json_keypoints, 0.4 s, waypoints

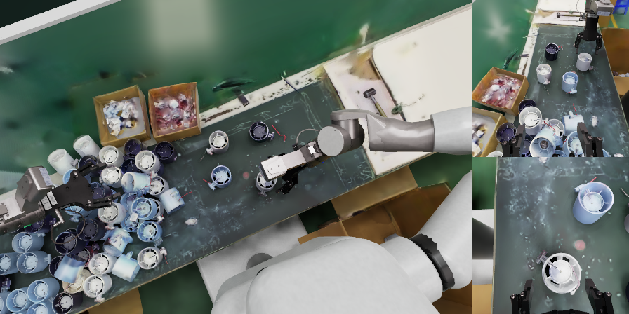R 258 -116 71, 1 50 -86, 100 -3 -1, 70. L 379 260 246, 9 -86 -50, -99 -11 0, 70. Camera 152 48 983, 21 -9 -97, -40 -91 0
{"right": {"points": [256.7, -176.0, 174.7, 213.1, -114.2, 71.4, 302.8, -117.3, 70.6]}, "left": {"points": [368.0, 362.8, 306.0, 334.8, 254.9, 245.6, 424.0, 264.7, 245.5]}}

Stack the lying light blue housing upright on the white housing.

{"right": {"points": [258.3, -180.6, 202.3, 216.7, -118.4, 98.2, 306.4, -122.2, 98.8]}, "left": {"points": [368.0, 362.5, 306.0, 334.6, 254.6, 245.5, 424.2, 264.5, 245.5]}}
